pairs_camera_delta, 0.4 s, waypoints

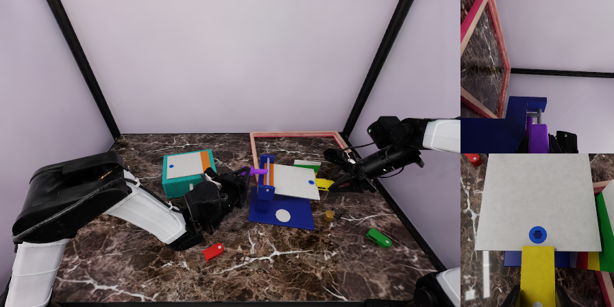R 291 87 567, -65 50 57, 17 -64 75, 28. L 49 56 584, 56 -57 60, -11 -77 -63, 14. Camera 581, -1 -76 -65

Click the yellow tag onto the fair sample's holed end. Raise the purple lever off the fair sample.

R: position x=-11 y=-1 z=+3 rotation rx=+0.6 ry=-2.9 rz=+2.0 grip=-28 | L: position x=+5 y=+2 z=-4 rotation rx=+0.0 ry=+1.1 rz=+0.9 grip=-14
